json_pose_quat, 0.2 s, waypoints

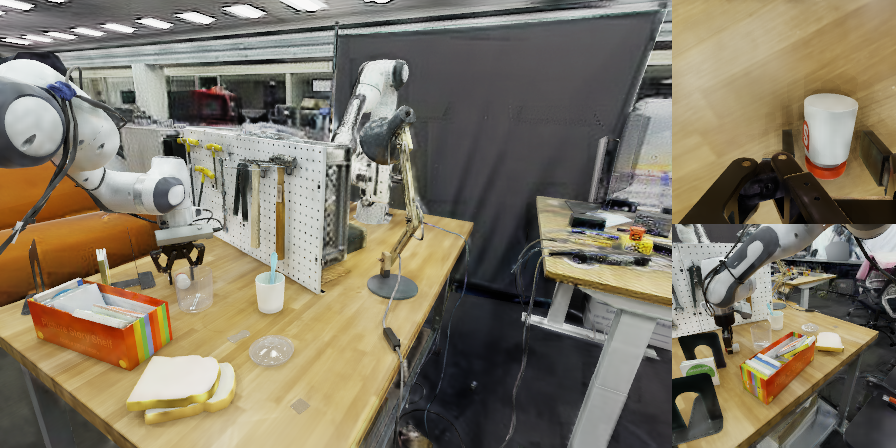R 695 321 20, 0 0 -100, -89 45 0, 52. Camera 161 -475 481, 83 46 -31, 50 -87 4
{"arm": {"position": [0.695, 0.321, 0.020], "rotation": [0.000, 0.523, -0.852, -0.001], "gripper": 0.052}}

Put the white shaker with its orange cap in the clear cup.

{"arm": {"position": [0.693, 0.321, 0.022], "rotation": [0.001, 0.523, -0.852, -0.002]}}
